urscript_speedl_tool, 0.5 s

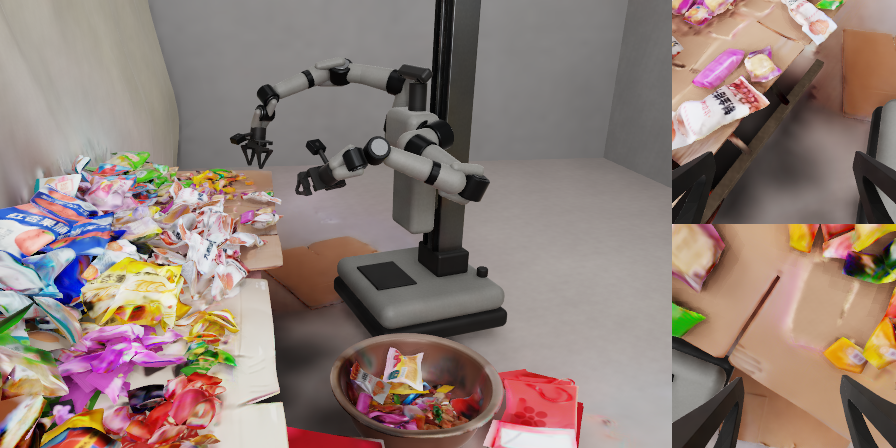R -294 534 2097, -12 99 -11, -71 -1 70, 63. L -71 482 1620, -53 56 63, 77 0 64, 89. Camera 613, 0 34 94, 100 0 0

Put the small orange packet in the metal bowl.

speedl(in_tool([-0.035, 0.106, 0.057, -0.06, -0.07, 0.61]), a=5) # right
rq_move(75) # right
speedl(in_tool([0.000, 0.000, 0.000, 0.00, 0.00, 0.00]), a=5) # left
rq_move(0) # left
